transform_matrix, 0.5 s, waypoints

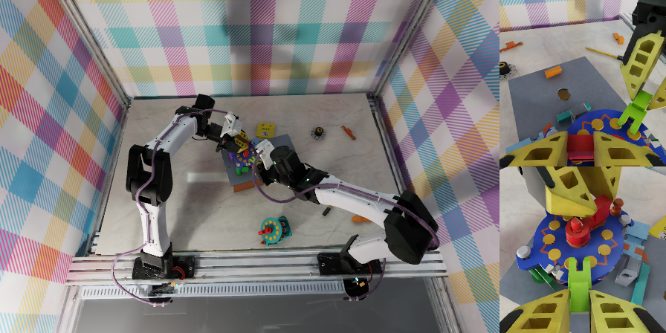R 295 -14 168, 62 53 -57, 64 -76 -1, 11. L 367 29 185, -17 -91 -38, -98 19 -1, 16. Camera -162 21 959, 49 -1 -87, -2 -100 -1
right matrix: 0.441 0.645 0.625 0.295 0.363 -0.764 0.532 -0.014 0.821 -0.008 -0.571 0.168; gripper: 0.011
left matrix: -0.082 -0.982 -0.172 0.367 -0.372 0.190 -0.908 0.029 0.924 -0.011 -0.381 0.185; gripper: 0.016

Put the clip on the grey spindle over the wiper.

right matrix: 0.417 0.647 0.638 0.305 0.347 -0.762 0.546 -0.003 0.840 -0.007 -0.543 0.178; gripper: 0.000
left gripper: 0.000
